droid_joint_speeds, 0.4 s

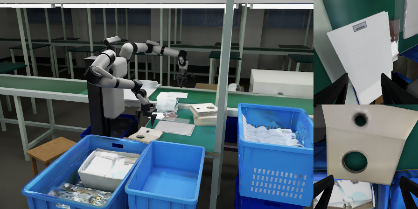R joints -54 72 -75 -140 -7 59 -57, 303 -189 106, 0 -2 -100, 100 -2 0, 89. L joints -59 75 -53 -80 48 72 -69, 369 409 194, 0 -50 -86, -10 -86 50, 45. Camera 898 -1663 812, -31 89 -34, 94 33 0

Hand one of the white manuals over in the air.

[0.00, 0.00, 0.00, 0.00, 0.00, 0.00, 0.00, 0.01, 0.04, -0.07, 0.06, 0.16, -0.06, 0.01, -0.12, 0.56]
